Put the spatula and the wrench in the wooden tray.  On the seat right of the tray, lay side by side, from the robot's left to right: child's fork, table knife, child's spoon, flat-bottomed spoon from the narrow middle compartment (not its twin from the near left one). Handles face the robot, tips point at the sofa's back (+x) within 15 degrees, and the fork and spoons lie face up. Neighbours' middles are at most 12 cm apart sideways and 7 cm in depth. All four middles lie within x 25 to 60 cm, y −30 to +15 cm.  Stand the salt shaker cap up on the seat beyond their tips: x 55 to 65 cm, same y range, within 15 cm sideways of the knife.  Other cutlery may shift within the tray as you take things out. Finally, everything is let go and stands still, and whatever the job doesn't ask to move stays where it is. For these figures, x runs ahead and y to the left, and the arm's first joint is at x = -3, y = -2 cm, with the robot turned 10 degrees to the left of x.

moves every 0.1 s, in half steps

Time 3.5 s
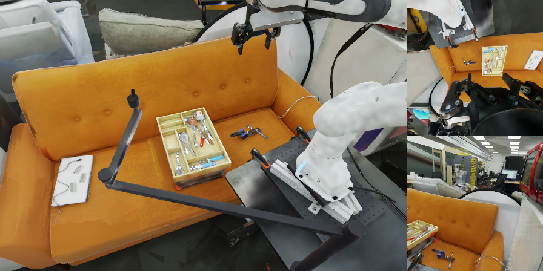C551 R541626436503599511403506475086e627572349

R490528498500490500460
R482558497498480499460
R474582494496472499460
R479574494496476499460
R474578494496474500460
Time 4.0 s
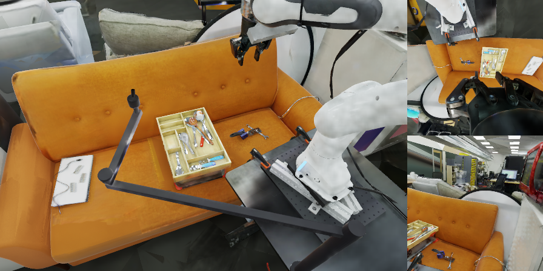C551 R538636436503599511407507465048e628571351

R472578494495472502470
R469588492495468502480
R476572491496474500489
R474574490496474500500
R471576491495472502500
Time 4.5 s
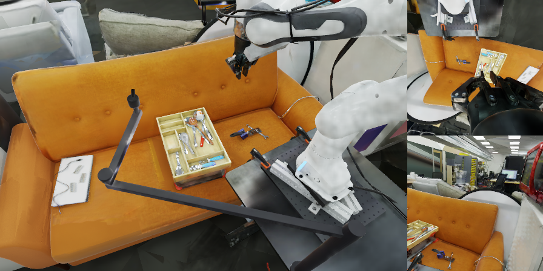C551 R533651435501600509414506450023e627569356

R468586489495468502500
R474572490496474500500
R474576490496474500500
R471578491496472500500
R467586491493468502500
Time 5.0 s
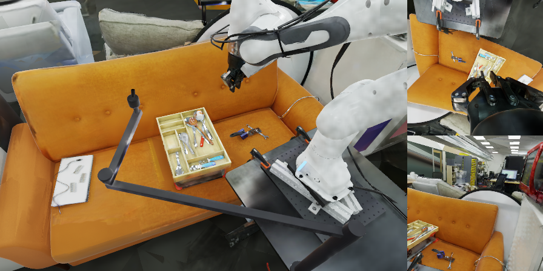C551 R529665435500600508424505435023e623566362

R473572492493474502500
R473576492493474502500
R471578493493472502500
R467586491494470500500
R471572491496474500500
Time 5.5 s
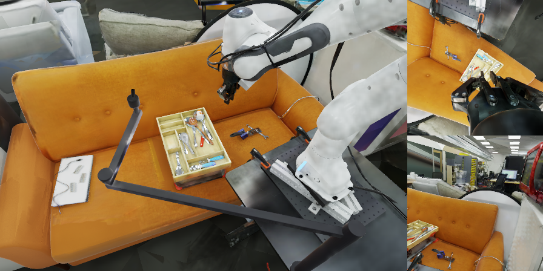C551 R524680434499600506436503423023e615563371

R471576491496474500500
R471580493496472500500
R468588494496468500500
R474574494496474499500
R474578496496472499500
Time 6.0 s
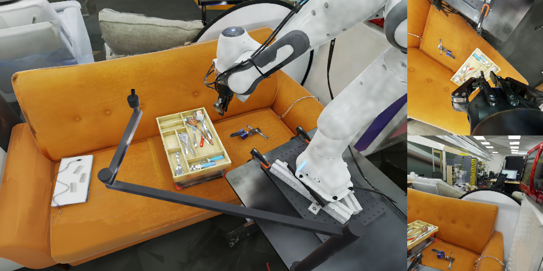C551 R519694432498600503449501414023e605562382

R471580497496470499500
R467586498496466499500
R470572499496472499500
R466576500496472499500
R461578500496472499500
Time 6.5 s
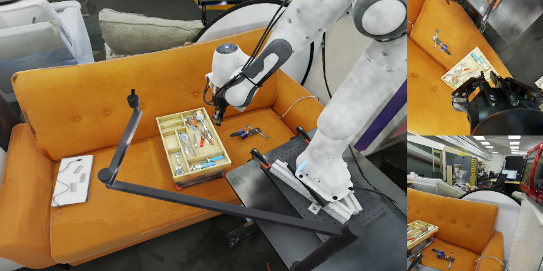C551 R516708431498600501464500407023e594563394

R459586501496468499500
R463572503496474500500
R462578504494474500500
R462582509496472500500
R460590510496468500500
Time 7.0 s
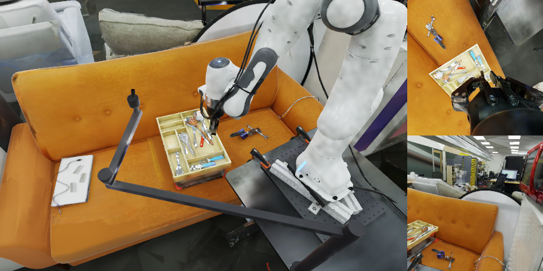C551 R511722430498600499480498402023e582569406

R467578508496474499500
R464582505496472499500
R462584504496470499500
R457592505497468501500
R463578507497474501500
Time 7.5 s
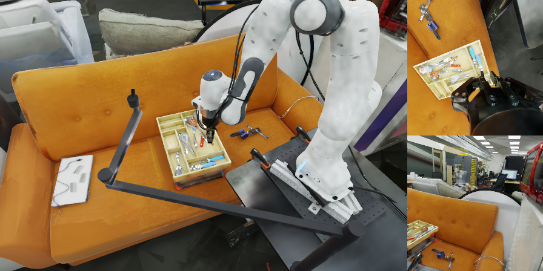C551 R507737429499600496497496400023e571578417

R463582507498472499500
R463586507498470499500
R460594508498466499500
R465580508498472499500
R469586507500480500500
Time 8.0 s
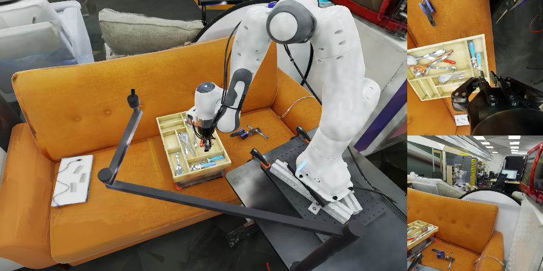C551 R503751428500600493513493401023e561590424

R473586509502484501500
R477586508502488501500
R480568507502490501500
R484560509502492501500
R485550511502494501500
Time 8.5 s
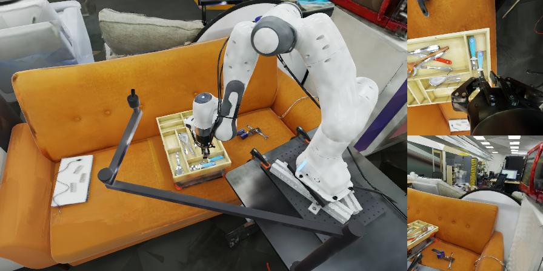C551 R501764427501600492518492402023e553600427

R487544512504494501500
R487540510
R490534509
R490530509
R490526509
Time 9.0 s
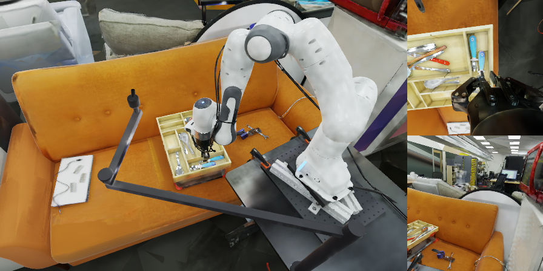C551 R501770427501600493519493402023e550606427

R489524511
R489524511
R492520510
R492514510
R492510510
